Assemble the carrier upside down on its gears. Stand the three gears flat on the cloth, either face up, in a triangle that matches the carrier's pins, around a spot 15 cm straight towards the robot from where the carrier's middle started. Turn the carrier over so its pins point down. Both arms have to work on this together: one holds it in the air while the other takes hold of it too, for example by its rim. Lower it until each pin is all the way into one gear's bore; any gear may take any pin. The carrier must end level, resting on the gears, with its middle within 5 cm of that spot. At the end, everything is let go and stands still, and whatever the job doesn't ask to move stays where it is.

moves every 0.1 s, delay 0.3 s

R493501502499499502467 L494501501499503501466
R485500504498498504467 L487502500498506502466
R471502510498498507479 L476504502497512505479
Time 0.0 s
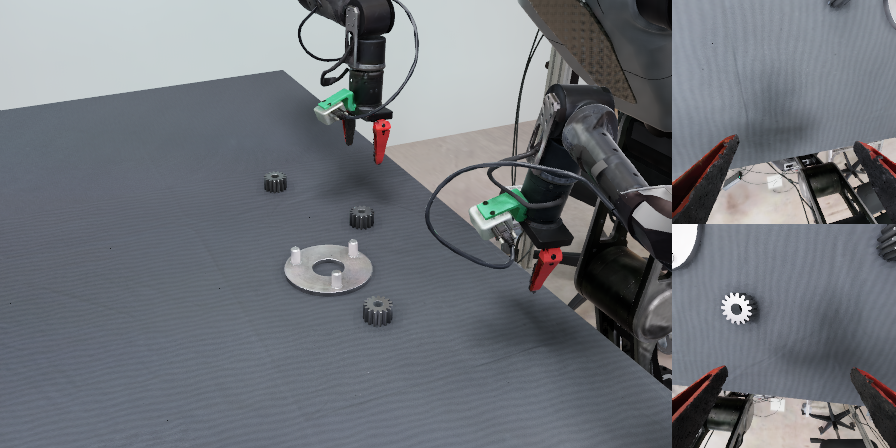C530 R515649575497599490456507589099 L561646480484597518470478593100

R460503514497497510500 L467504503497516507500
R449504519496497512500 L458506506496521508500
R443504523496497514500 L451506506495523509500
R440505526496497514500 L448506508495524510500
R443505526496497514500 L448506508495525511500
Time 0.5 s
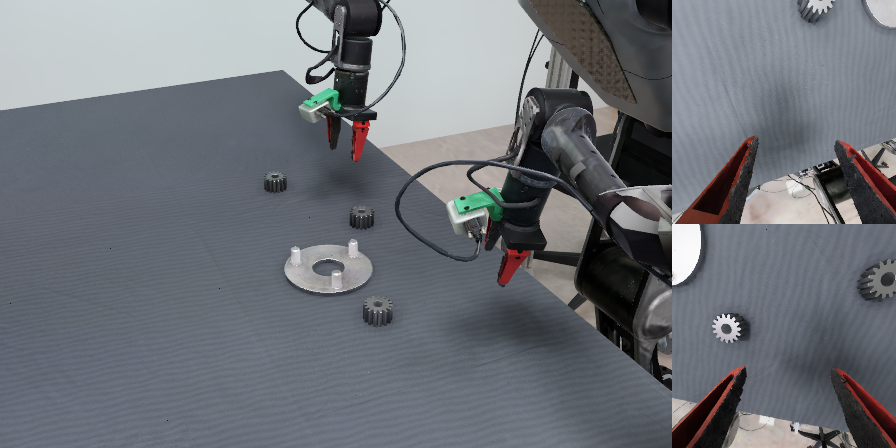C530 R501651577487598483445507583067 L551648481481597518496481598067

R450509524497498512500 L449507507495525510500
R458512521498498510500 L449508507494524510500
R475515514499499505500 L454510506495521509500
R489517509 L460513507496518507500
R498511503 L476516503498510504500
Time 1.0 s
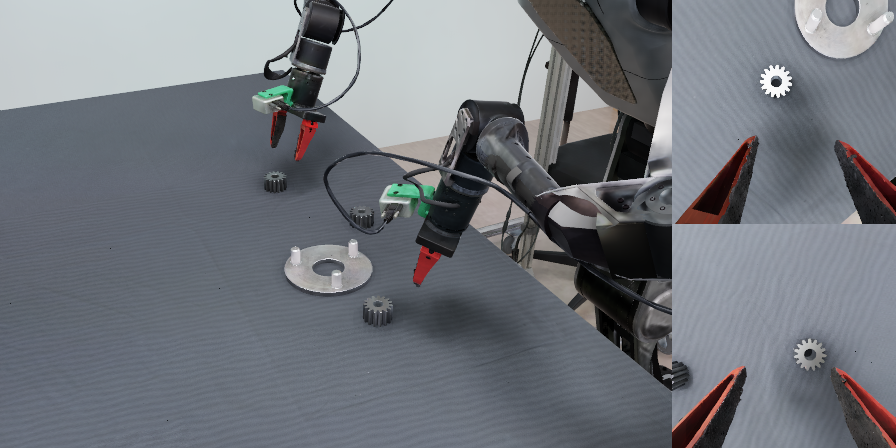C530 R476654585468591473437501578067 L527652485473594520544493590067

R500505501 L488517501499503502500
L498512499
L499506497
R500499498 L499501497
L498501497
